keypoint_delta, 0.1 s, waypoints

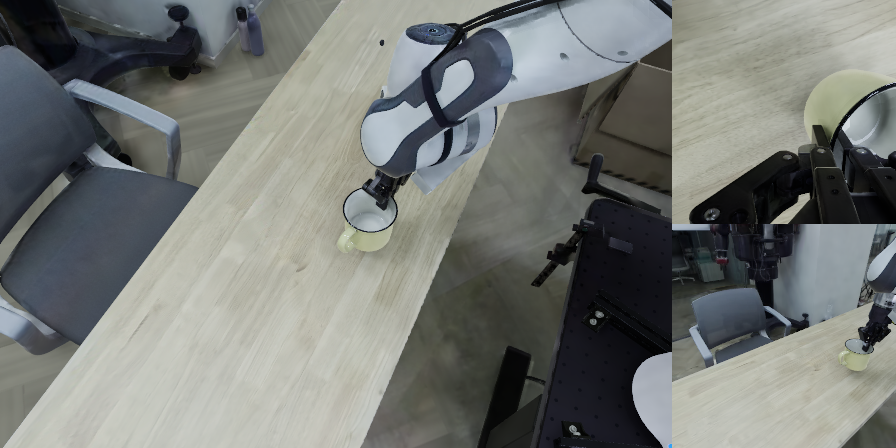R 87 786 518, -10 99 -11, -68 -15 -72, 10. Camera 893, 0 86 51, 100 0 0

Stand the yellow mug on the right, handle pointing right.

R497500499493499493505502508
